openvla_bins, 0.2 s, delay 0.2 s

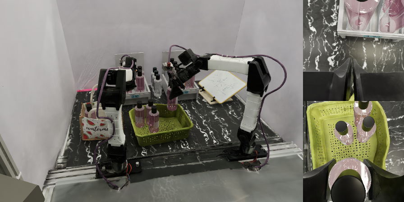R 91 -36 1087, -79 56 23, -12 -52 85, 50. L -142 -72 1227, -22 8 97, 96 -14 23, 0. Camera 776, 0 -84 -54

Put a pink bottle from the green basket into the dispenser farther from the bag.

143 117 138 129 143 139 27 128 128 128 128 128 128 0
